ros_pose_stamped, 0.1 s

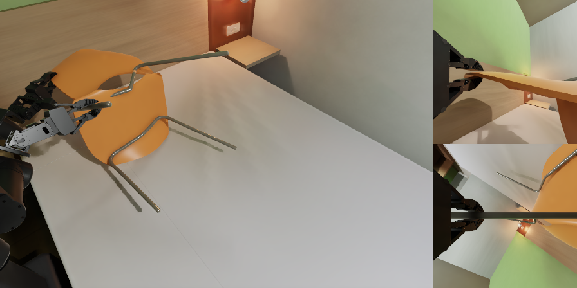R 608 -16 543, 96 24 -13, -1 50 86, 14. L 574 501 430, 81 56 17, 15 8 -99, 14. Camera 499 -760 1042, 44 51 -73, 76 -65 0
right_pose: {position: {x: 0.6076, y: -0.0163, z: 0.5434}, orientation: {x: 0.299, y: 0.690, z: 0.399, w: 0.525}}
right_gripper: {position: 0.0140}
left_pose: {position: {x: 0.5743, y: 0.5009, z: 0.4296}, orientation: {x: -0.575, y: 0.295, z: -0.363, w: 0.672}}
left_gripper: {position: 0.0145}

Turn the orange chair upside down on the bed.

right_pose: {position: {x: 0.6119, y: -0.0181, z: 0.5397}, orientation: {x: 0.300, y: 0.688, z: 0.393, w: 0.531}}
right_gripper: {position: 0.0000}
left_pose: {position: {x: 0.5691, y: 0.4946, z: 0.4218}, orientation: {x: -0.574, y: 0.290, z: -0.376, w: 0.667}}
left_gripper: {position: 0.0000}
